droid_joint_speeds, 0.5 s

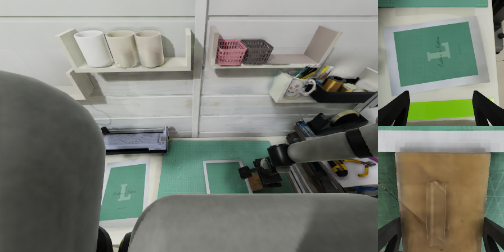R joints -62 50 -106 -101 8 46 -27, 336 -275 44, 1 -22 -98, 100 4 1, 73. L joints -55 99 -74 -85 29 -42 -72, 298 428 270, -2 -54 -84, -100 2 1, 60. Torso joints 703. Base. Camera 62 60 656, 70 -1 -71, -1 -100 0

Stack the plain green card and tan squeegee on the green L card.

[0.18, -0.41, 0.19, -0.11, 0.13, 0.55, 0.05, 0.64, 0.00, 0.00, 0.00, 0.00, 0.00, 0.00, 0.00, 0.33, 0.000, 0.000, 0.000, 0.000]
